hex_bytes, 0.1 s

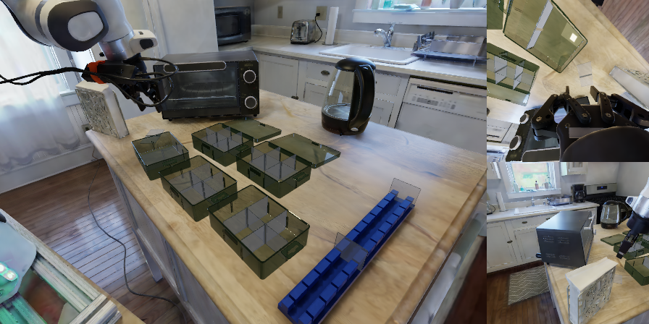R -288 266 729, 10 95 28, -96 1 30, 56. Camera 384, -2 54 84, 100 4 0

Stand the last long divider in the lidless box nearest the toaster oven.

7B08438117E07D57864EE
